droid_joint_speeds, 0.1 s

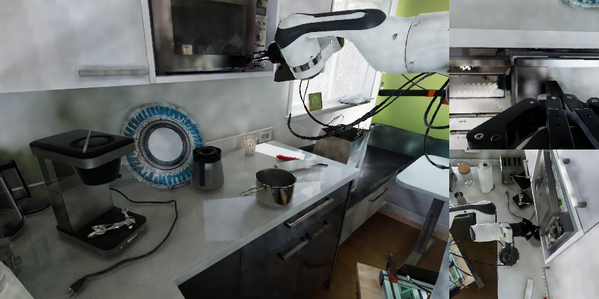R joints -16 -1 -11 -96 52 172 -54, 652 -379 562, 92 -35 -19, 36 93 0, 0. Camera 323 539 561, 40 -84 -36, -90 -43 0

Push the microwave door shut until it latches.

[0.00, 0.08, -0.01, 0.10, -0.01, -0.02, 0.03, 1.00]
